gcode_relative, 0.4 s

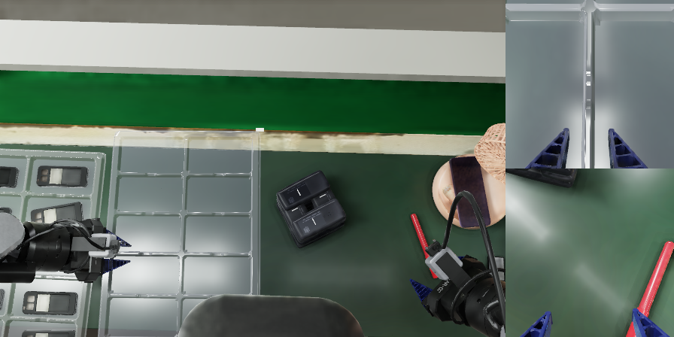R 198 -331 131, 38 38 -85, 71 -71 0, 57. L 224 257 27, 1 -67 -74, -100 -1 0, 30. Camera 154 -9 1125, 23 1 -97, 2 -100 0

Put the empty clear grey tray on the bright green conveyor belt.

T1 G91 G1 X0.0 Y0.0 Z0.0 A0.0 B0.0 C0.0 S56.6
T2 G91 G1 X0.9 Y0.0 Z-8.8 A-0.2 B0.0 C-0.2 S0.0
